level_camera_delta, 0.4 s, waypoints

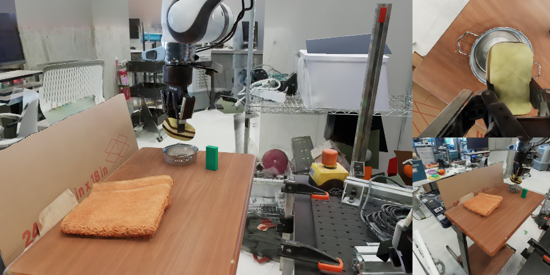R -79 265 925, -4 100 -3, 54 -1 -84, 41. Camera 363, 0 30 95, 100 0 0

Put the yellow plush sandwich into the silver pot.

R499517500500500500460
